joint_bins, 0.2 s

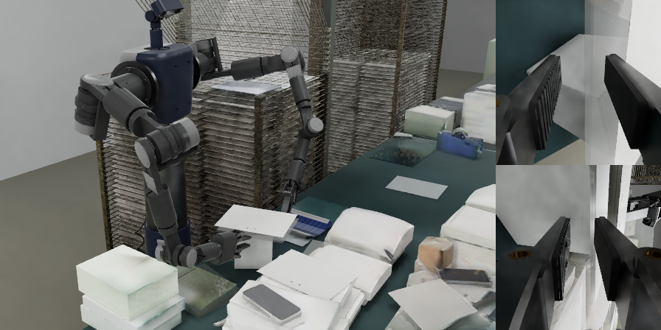R joints -16 61 -68 -79 -116 58 94, 412 -229 126, 14 94 -31, 5 30 95, 18. L joints -12 83 60 -80 142 30 35, 476 2 136, -1 -75 -66, -1 -66 75, 31. Camera 943 -1677 951, -32 88 -34, 94 34 0

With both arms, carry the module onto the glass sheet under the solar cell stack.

128 129 130 127 130 126 127 65 130 130 128 131 128 128 128 112
